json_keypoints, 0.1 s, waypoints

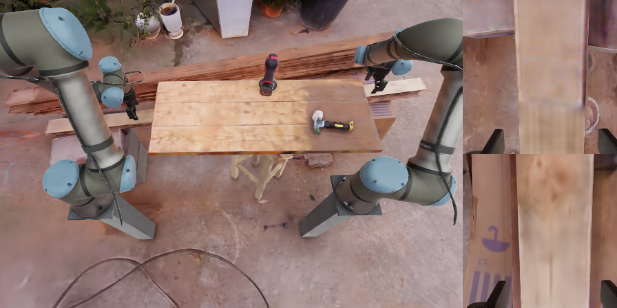R 620 -760 607, -1 1 -100, 99 12 -1, 87. L 468 439 614, 0 0 -100, 99 12 0, 88. Camera -301 -19 1667, 45 -1 -89, -1 -100 0
{"right": {"points": [621.0, -761.2, 727.3, 567.2, -766.8, 607.6, 673.4, -753.7, 607.0]}, "left": {"points": [467.7, 439.2, 734.2, 521.1, 445.6, 614.2, 414.3, 432.2, 614.2]}}

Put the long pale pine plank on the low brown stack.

{"right": {"points": [619.5, -761.7, 781.1, 566.1, -768.1, 661.1, 672.9, -755.0, 661.1]}, "left": {"points": [464.7, 439.3, 783.9, 517.7, 445.7, 663.7, 410.9, 432.4, 664.1]}}
